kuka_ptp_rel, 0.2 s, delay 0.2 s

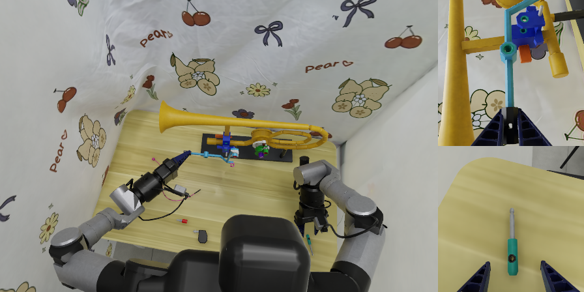R joints -66 -44 84 -58 -96 94 104, 235 -301 42, -68 -16 -71, -24 97 1, 49. L joints -20 64 -49 -89 -143 35 -13, 468 189 211, 71 -70 -5, 2 10 -99, 15. Camera 20 56 1292, 41 2 -91, 7 -100 1

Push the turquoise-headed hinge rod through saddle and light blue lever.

R: PTP_REL {A1 -0.18, A2 0.91, A3 0.05, A4 1.88, A5 0.02, A6 0.17, A7 -0.92}
R: GRIP(48.0)
L: GRIP(0.0)
